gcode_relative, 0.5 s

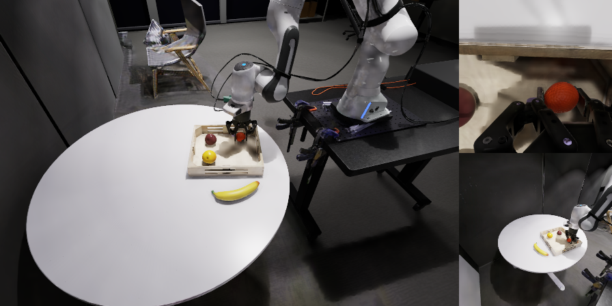R 514 -65 21, 0 0 -100, -98 22 0, 44. Camera 774 725 701, -18 -71 -68, -97 25 0

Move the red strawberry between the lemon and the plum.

G91 G1 X0.8 Y0.2 Z27.0 A-0.1 B-0.1 C0.0 S4.1
